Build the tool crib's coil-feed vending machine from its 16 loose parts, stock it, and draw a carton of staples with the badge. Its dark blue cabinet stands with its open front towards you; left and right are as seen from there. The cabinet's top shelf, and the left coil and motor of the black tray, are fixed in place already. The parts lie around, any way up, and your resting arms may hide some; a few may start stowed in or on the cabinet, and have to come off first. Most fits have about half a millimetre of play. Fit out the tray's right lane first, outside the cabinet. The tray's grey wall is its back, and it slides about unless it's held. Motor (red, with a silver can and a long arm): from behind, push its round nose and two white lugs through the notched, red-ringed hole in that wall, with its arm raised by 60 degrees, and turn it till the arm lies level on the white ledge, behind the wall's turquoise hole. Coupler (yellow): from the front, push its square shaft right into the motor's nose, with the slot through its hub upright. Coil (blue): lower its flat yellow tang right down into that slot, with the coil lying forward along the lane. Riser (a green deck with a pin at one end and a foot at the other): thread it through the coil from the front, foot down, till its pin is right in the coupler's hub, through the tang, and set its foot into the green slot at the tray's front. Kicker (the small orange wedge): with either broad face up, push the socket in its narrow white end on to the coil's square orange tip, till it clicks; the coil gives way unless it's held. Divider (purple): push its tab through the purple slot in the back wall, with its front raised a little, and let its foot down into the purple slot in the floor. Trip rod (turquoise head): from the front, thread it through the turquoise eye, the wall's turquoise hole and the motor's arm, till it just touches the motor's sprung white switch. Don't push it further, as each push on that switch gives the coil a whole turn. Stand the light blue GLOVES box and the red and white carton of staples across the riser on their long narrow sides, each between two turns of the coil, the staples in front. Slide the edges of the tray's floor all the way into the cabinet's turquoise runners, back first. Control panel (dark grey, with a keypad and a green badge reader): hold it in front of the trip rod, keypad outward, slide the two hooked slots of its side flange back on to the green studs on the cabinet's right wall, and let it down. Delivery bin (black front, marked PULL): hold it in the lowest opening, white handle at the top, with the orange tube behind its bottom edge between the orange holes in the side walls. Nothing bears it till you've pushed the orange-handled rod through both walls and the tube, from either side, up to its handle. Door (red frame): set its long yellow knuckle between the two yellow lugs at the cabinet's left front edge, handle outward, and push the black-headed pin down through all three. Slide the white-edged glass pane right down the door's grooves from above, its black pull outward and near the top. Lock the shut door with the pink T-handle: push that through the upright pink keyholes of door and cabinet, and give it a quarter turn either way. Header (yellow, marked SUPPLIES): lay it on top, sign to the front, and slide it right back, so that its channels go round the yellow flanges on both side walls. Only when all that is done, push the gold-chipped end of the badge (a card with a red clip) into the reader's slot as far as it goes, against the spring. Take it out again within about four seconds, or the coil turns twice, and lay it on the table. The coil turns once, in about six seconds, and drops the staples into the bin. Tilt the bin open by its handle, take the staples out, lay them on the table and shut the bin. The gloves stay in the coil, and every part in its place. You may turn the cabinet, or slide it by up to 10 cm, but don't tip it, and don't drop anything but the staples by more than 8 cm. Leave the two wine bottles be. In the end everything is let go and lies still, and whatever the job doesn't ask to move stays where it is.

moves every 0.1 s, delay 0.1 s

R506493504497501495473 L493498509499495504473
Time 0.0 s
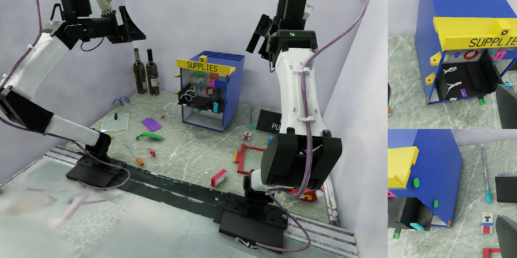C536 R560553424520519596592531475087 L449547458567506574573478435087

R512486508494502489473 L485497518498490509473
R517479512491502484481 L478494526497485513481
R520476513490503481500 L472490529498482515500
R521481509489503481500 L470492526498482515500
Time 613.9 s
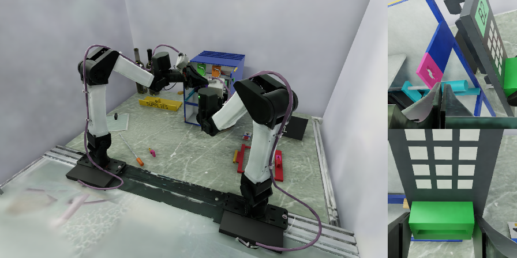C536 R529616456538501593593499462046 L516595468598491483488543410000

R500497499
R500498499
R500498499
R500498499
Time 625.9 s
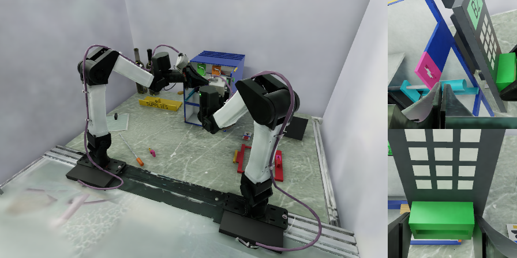C536 R530615457538502592592500462046 L516595467598491483488542410000

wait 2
R498501503
R495500505
R494500506
R494497505
R496493505
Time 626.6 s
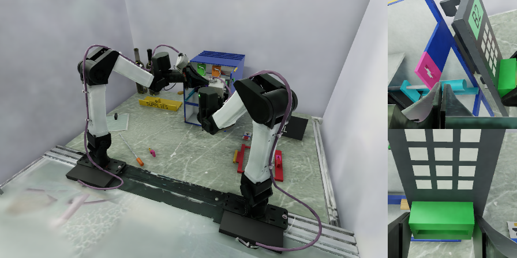C536 R529617457538503593593498462046 L516595467598491483488542410000

R497490505
R498490505
R498491505
R498493504
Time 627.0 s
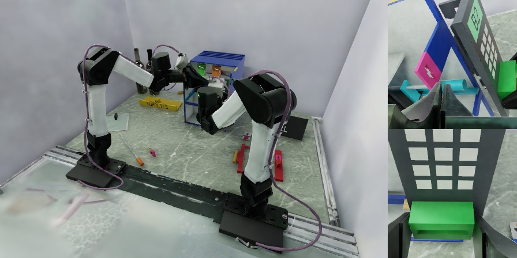C536 R529616458537503593593499463046 L516595467598491483488542410000

R499496502
hold
hold
hold
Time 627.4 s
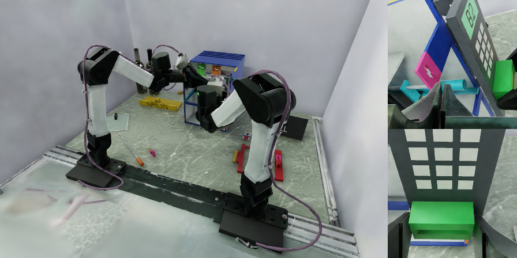C536 R528615458537502593593500463046 L516595467598491483488542410000

hold
R502499499500500500490
R502499498499500499490
R502499498
R502499498
R502499498
R502499498
R502499498
R502498499
R501498499
R501498499
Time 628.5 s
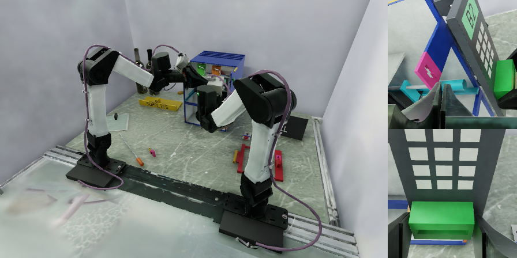C536 R528615458537503593593499463046 L516595467598491483488542410000

hold
hold
hold
hold
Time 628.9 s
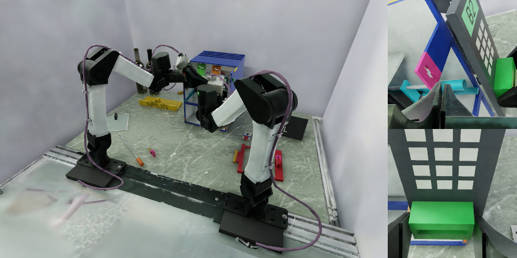C536 R528614458537503593593499463046 L516595467598491483488542410000

hold
R502501500
R504501501
R505501501500501500490
R506501501
R507501501
R508501501500502500490
R508501501
R508501501
R507501501
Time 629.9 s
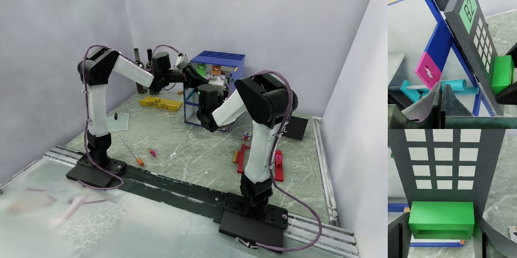C536 R530614458539503592592499461046 L516595467598491483488542410000

R506501501
R503502500
R502502500
R502502500
R502502500
R502502500
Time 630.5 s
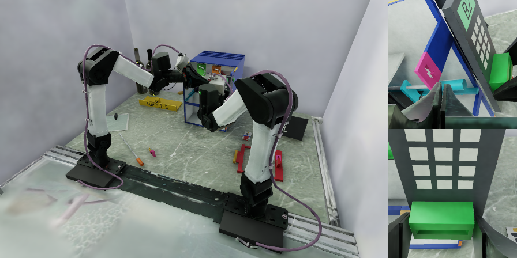C536 R531614458539502592592499461046 L516595467598491483488542410000

R502502500
R501502499
R501502499
R501502499
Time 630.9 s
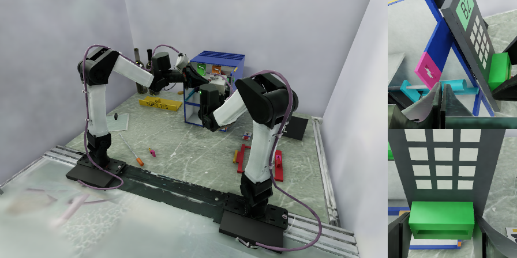C536 R531614459539503592592499461046 L516595467598491483488542410000

hold
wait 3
R499499503
R497499505501498501490
R497500505
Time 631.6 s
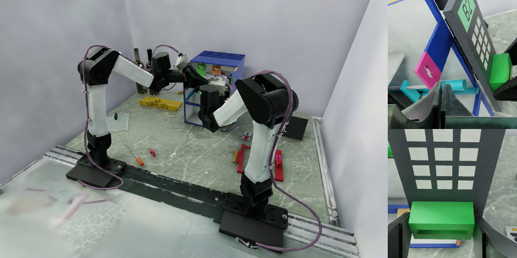C536 R531615458539503592592499461046 L516595467598491483488542410000

R497500505
R497500504
R498501503
R498501503
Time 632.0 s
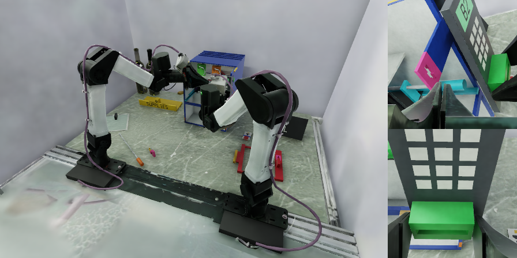C536 R531615459538502593593500462046 L516595467598491483488542410000

R498501503
R498501503
R498501503
R498501502
R499501502
R499499502
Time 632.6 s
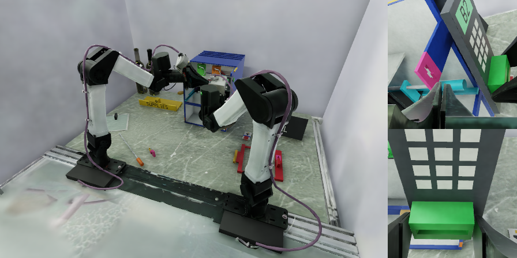C536 R531615459537503593593499463046 L516595467598491483488542410000

R499498502
R499497502
R499497501
hold
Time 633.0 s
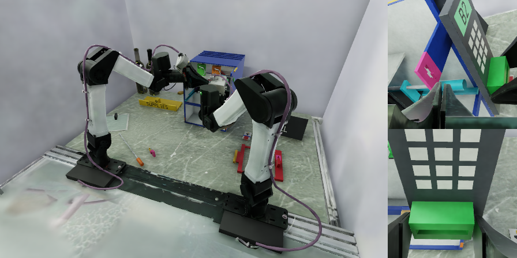C536 R531615460537503593593499463046 L516595467598491483488542410000

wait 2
R499500501501500500490
R497500502502500501490
R496500502
R495499503503500501490
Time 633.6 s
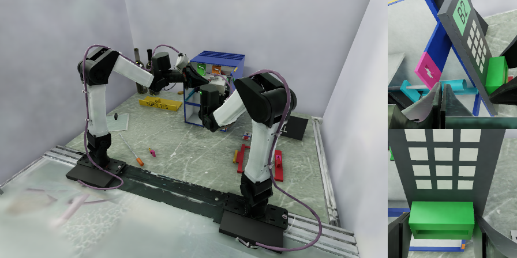C536 R530615460537502593593500463046 L516595467598491483488542410000

R495498502
R497498502
R497497501
R497497501
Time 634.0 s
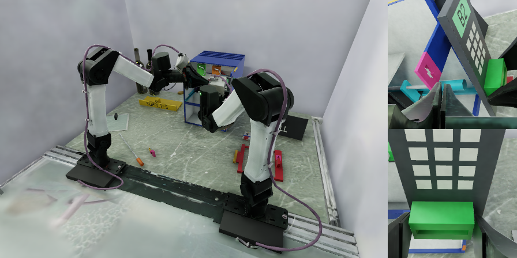C536 R531615460539501592592501461046 L516595467598491483488542410000

R496497501
R497497501
R497497501
R497497500
R497497500
